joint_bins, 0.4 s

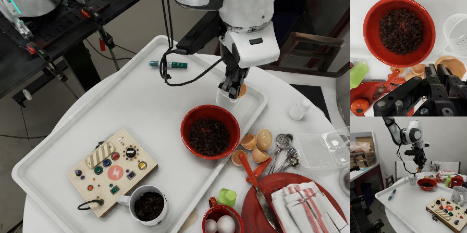R joints 10 39 -1 -104 -5 152 6, 681 108 173, 15 -1 -99, -11 99 -3, 5. Camera 782 -222 659, -31 34 -89, 75 66 -1

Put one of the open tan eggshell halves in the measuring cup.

140 127 127 117 127 135 137 0
